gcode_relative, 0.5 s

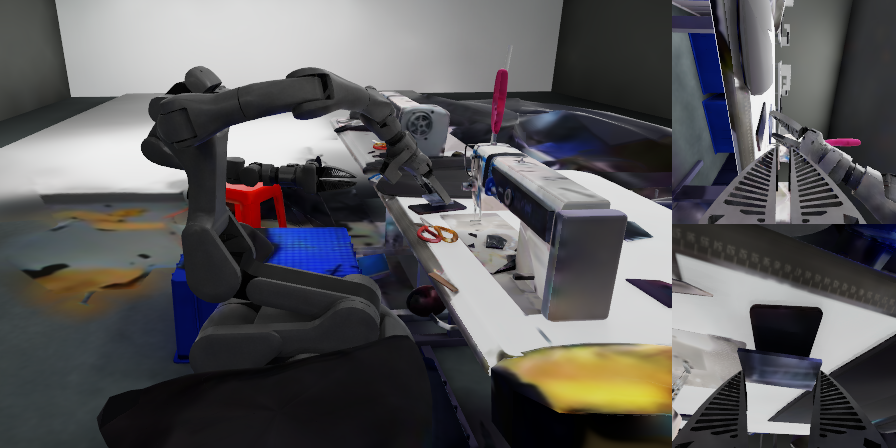R 649 196 43, 57 30 -76, -48 88 -1, 92. L 383 234 72, 99 -12 0, 0 0 100, 15. Camera 518 -1419 529, -11 93 -34, 99 11 0

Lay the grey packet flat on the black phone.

T1 G91 G1 X-0.2 Y0.2 Z-13.1 A0.0 B0.0 C0.0 S90.1
T2 G91 G1 X0.0 Y0.0 Z0.0 A0.0 B0.0 C0.0 S14.1
